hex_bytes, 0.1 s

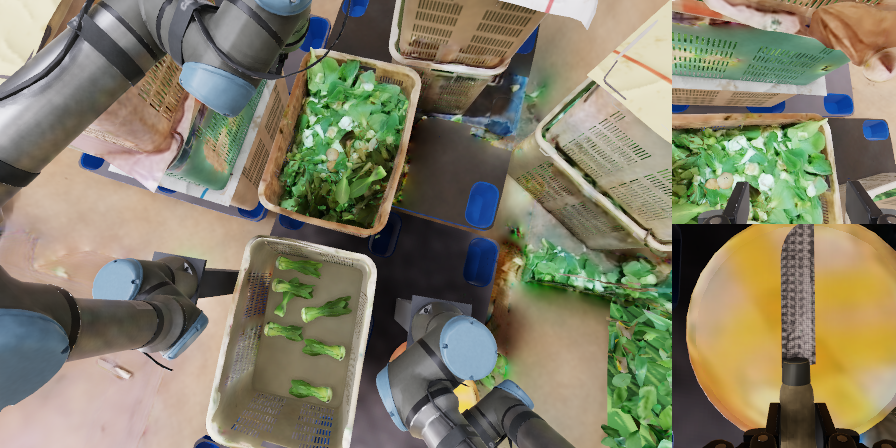R 292 1050 -453, -4 100 0, 98 4 -17, 25. L -132 508 451, -22 84 49, 34 -41 85, 65. Camera 1533, -6 98 18, 100 6 0

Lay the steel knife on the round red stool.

7F57F07FC80E7F57FDFFF800800800800800800407
